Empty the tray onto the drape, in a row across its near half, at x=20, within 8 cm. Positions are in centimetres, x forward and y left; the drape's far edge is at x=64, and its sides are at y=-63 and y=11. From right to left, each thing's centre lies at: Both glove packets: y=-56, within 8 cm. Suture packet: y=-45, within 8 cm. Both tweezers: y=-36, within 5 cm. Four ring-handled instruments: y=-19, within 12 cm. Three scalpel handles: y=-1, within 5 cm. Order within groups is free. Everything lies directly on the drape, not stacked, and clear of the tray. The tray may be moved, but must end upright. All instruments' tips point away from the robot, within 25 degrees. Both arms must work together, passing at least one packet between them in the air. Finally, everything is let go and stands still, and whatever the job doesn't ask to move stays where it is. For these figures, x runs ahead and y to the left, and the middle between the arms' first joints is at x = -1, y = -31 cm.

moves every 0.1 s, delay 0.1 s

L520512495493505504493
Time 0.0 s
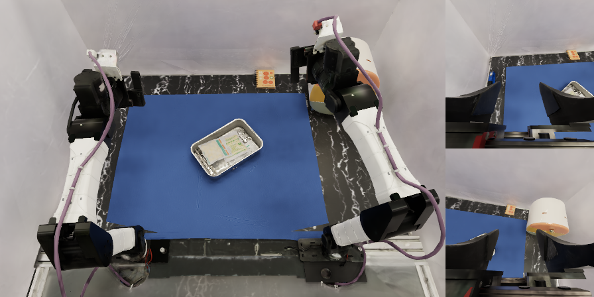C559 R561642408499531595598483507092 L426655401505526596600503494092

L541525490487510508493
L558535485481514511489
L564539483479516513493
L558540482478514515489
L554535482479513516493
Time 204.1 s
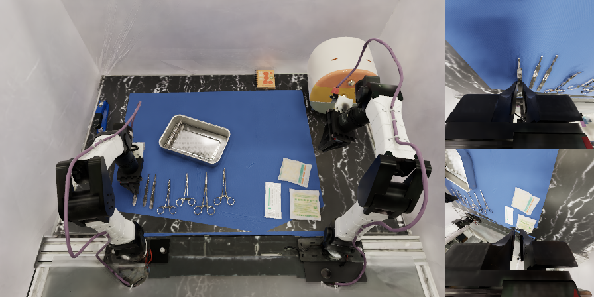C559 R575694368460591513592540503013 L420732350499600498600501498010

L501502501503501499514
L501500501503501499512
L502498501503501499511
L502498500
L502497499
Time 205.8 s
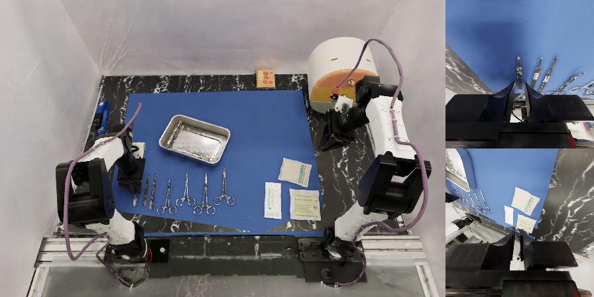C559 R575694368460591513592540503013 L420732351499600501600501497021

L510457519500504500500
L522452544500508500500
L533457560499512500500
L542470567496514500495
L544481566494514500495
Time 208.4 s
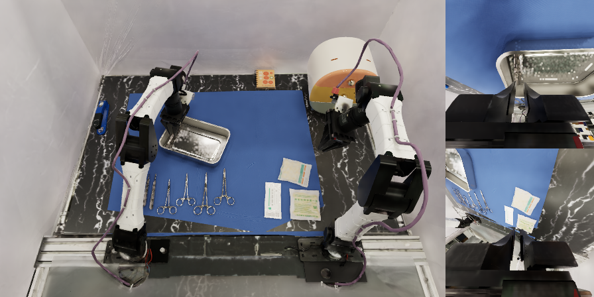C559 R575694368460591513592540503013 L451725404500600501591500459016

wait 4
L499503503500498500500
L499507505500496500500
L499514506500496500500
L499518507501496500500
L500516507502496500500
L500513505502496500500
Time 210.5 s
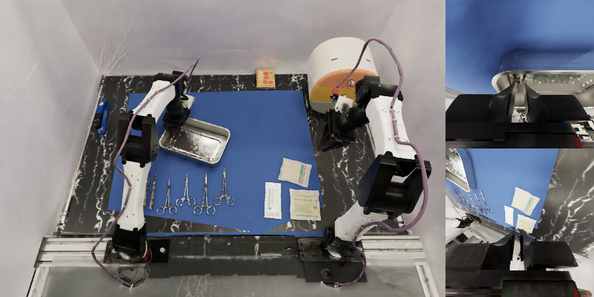C559 R575694368460591513592540503013 L451732405500600500593500462016

L500502502501500500484
L500502502501500500484
L501501501500500500491
L501502500499501499494
L501501500500501499494
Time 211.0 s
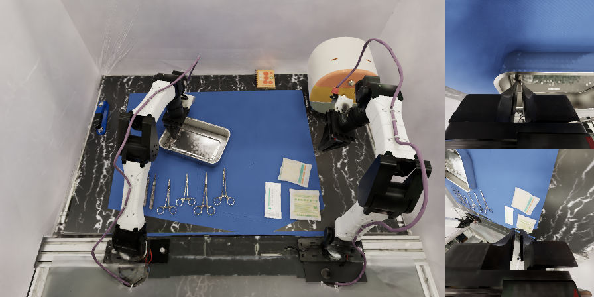C559 R575694368460591513592540503013 L451732405499600501593501463007

L502501500500501499494
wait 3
L501502500
L501500499
L501499499
L500498498
L500497496
L500496496
L500495496
L500487496
L500478496
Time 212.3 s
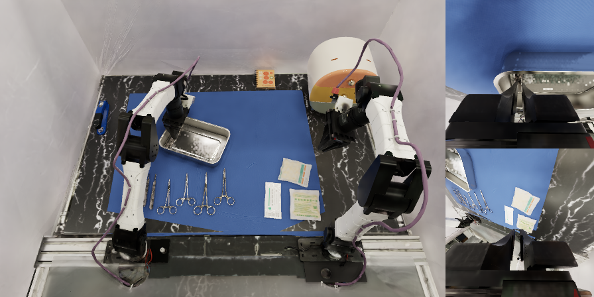C559 R575694368460591513592540503013 L451732405499600502593501463007

L500458496501501499494
L500438497504501498494
L503432495506500498494
L506432489505500498494
L517442478503498498494
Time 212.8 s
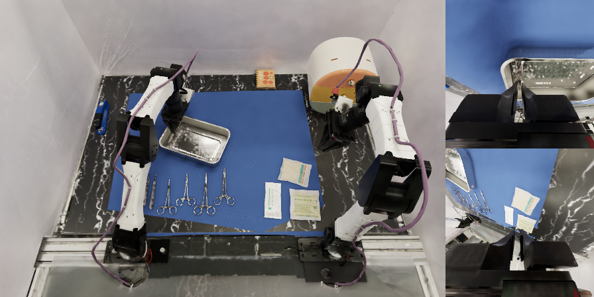C559 R575694368460591513592540503013 L451723407500600504593502463007

L527448472503496498494
L546456459502494498494
L561466448501493499494
L569473443500491499494
L570477446501489499494
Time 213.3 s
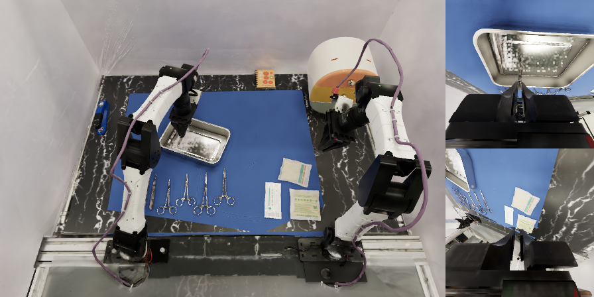C559 R575694368460591513592540503013 L467716392499600502594502467007

L567479450502486499494
L564479452502485498494
L563479452502484498494
L563478450502484498494
L563479449501484498494
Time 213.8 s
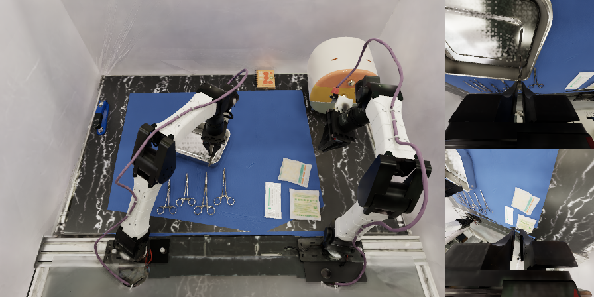C559 R575694368460591513592540503013 L493717373497600501598503478007

L562481449501485498494
L559493453500485498494
L558506457501486498494
L548523465500487499494
L541535472500488499494
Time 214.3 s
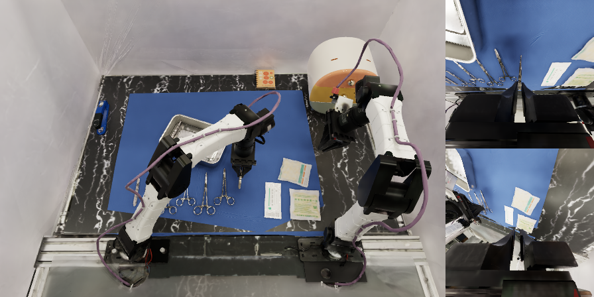C559 R575694368460591513592540503013 L516720354497600502599503490007

L524531484500491499494
L512523492500494499494
L505511500500496498494
L502503502501497498494
L500500501
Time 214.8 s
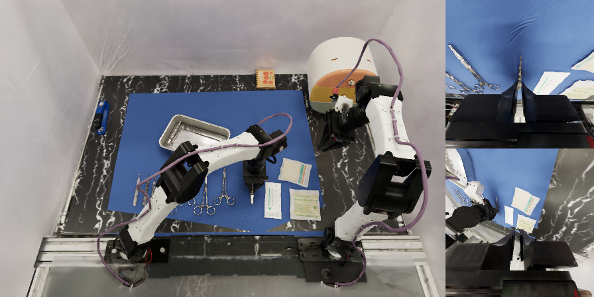C559 R575694368460591513592540503013 L522732349498600501600502496007

L499500500
L498500500500499500514
L498499500501499500512
L498499500501500500511
L498495500
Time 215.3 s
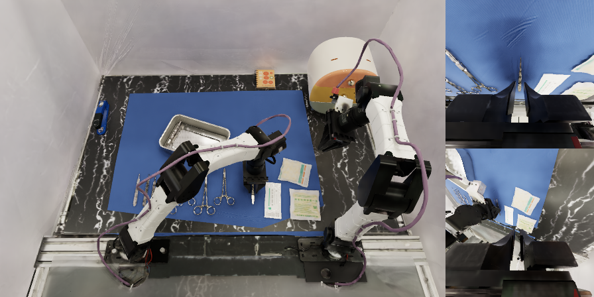C559 R575694368460591513592540503013 L522733349499600501600501497018

L498494500
L498494500
L498495500
L498495500
L498495500
L498495500
L498495500
L499495501
L499495501
L499495501
L499496501
L499496500
L500496500
L500496499
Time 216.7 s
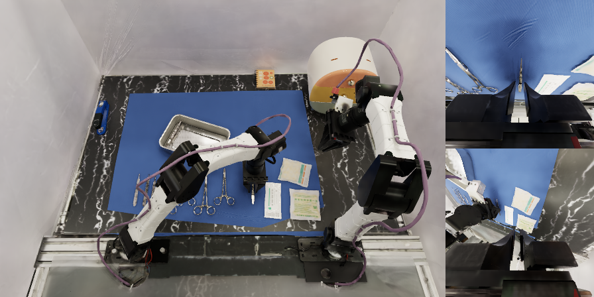C559 R575694368460591513592540503013 L522733349499600502600501497018

L500497499
L501498499
hold
hold
hold
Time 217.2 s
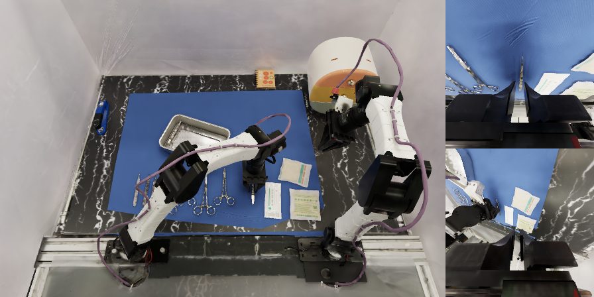C559 R575694368460591513592540503013 L522732349498600502600502497018

hold
L502494500
L502488500
L491473508500502500500
L481459517500503500500
L460455531500507501500
L441456543500509502500
L427468550500512504500
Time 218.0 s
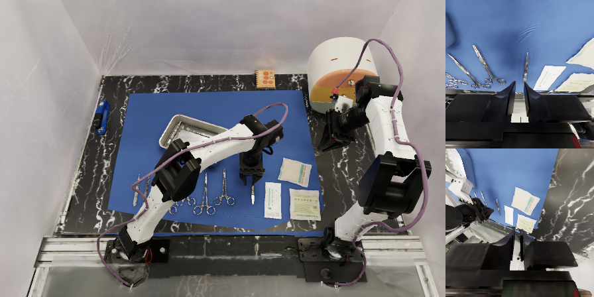C559 R575694368460591513592540503013 L514720356499600502600501494018

L422479551500514505500
L423490551501517506500
L425495550502519505500
L426497552503519505500
L426497553503520504500
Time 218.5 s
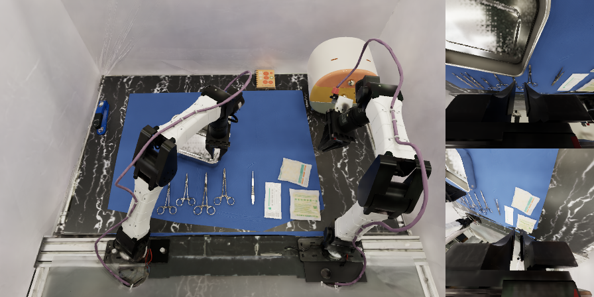C559 R575694368460591513592540503013 L486715377494600502598506482018

L425496555504519504500
L426498557504520505500
L427505555502519506500
L429514553500520507500
L448532536496516506500
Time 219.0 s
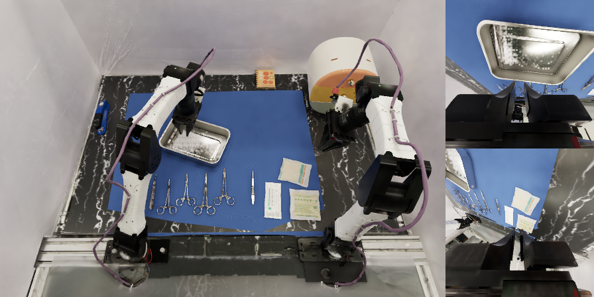C559 R575694368460591513592540503013 L459710399493599512594510467018

L466544521493512505500
L485545510493508504500
L495544507495506503500
L499538505496504502500
L499531504497502502500
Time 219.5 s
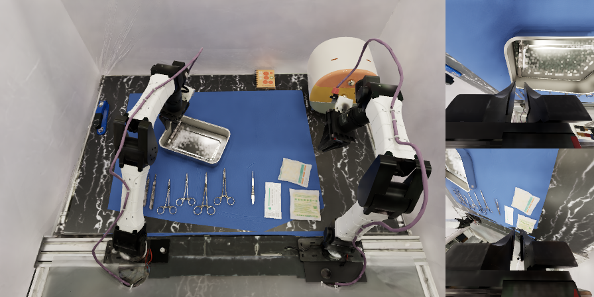C559 R575694368460591513592540503013 L449718403490599507590512458018

L500525505
L500523504
L500523503497501501500
L499523503497501501500
L499521502497501501500
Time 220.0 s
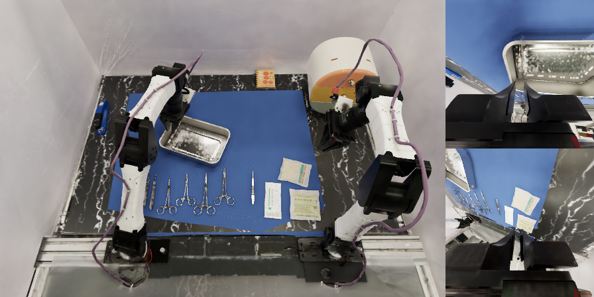C559 R575694368460591513592540503013 L449721404490599507590512458018

L499514501
L500505500
L500498501
L500497500
L500496499
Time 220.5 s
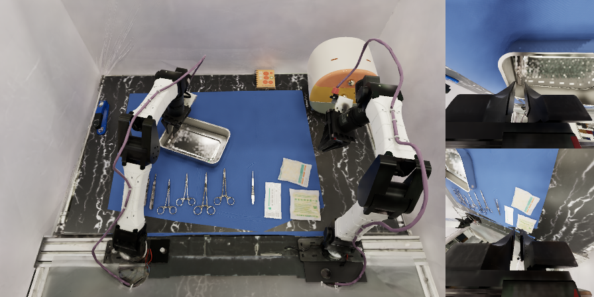C559 R575694368460591513592540503013 L449726405489599505589512457018

L500496499
L500496499
L500497499
L500497499
L500497499
L500496500
L500496500
L500496500
L500496500
L500497501
L500497501
L500497501
L500497501
L500501502
L500506503
L499513503
L498519502
L498521502
L499518504
L500514505
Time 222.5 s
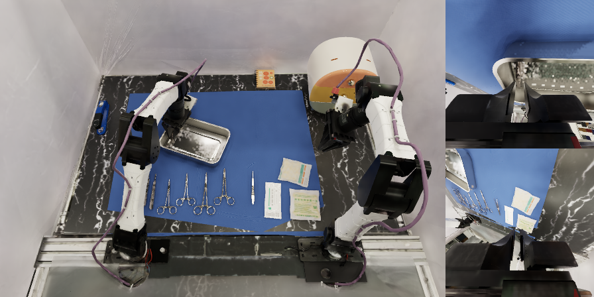C559 R575694368460591513592540503013 L449730404489599504589512457018

L500512505
L500511503
L500509502
L499508502
L499508501
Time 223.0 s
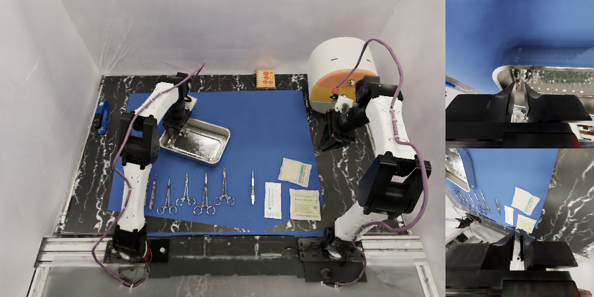C559 R575694368460591513592540503013 L449731405489599506589512457018

L499507501
L499507501
L499507500
L499506499
L499506499
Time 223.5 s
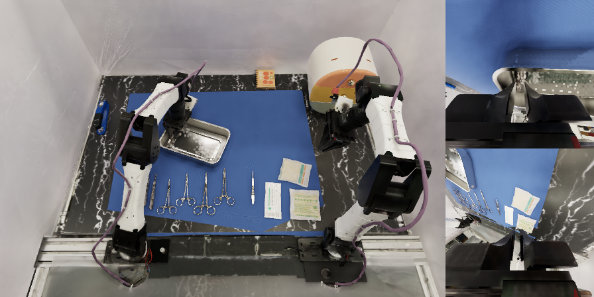C559 R575694368460591513592540503013 L449732405489599506589512456018

L499504499
L499504500
L499503499
L499503499
L499503499
L499503499
L499503499
L499503499
L499503499
L500502499
L500501500
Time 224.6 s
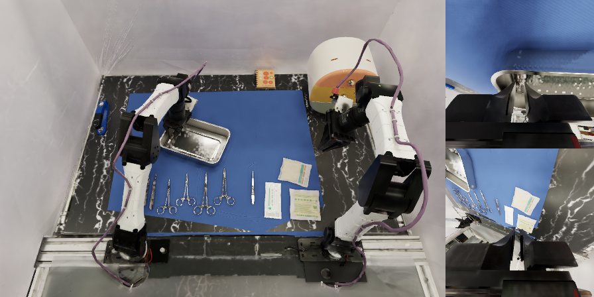C559 R575694368460591513592540503013 L449733405489599506589512456018

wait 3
L500500500
hold
L500500500500500500482
L500500500500500500482
L500500500500500500489
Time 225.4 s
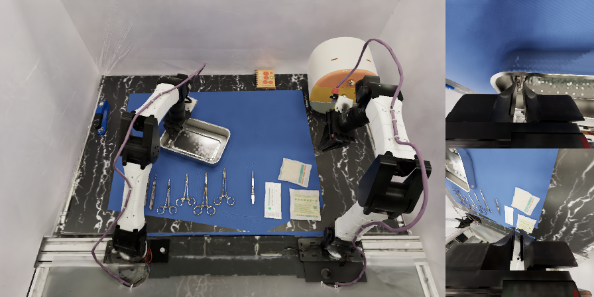C559 R575694368460591513592540503013 L449733405489599505589512456009

L500500500500500500492
L500500500500500500492
L500500500500500500492
L500497500
L500495500
L500486500
L500478501
L501458502502500500492
L501441502504500499492
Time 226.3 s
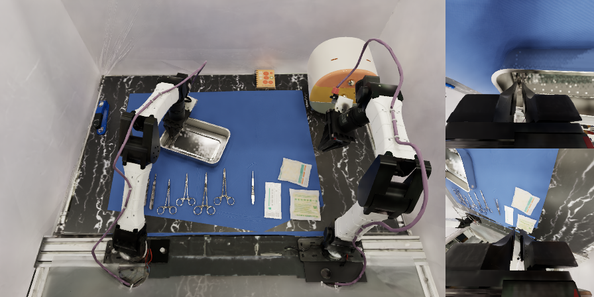C559 R575694368460591513592540503013 L449730406489599505589512456009

L503438498505499499492
L505440493505499499492
L513454482504497499492
L523460475505495499492
L541467464505492498492
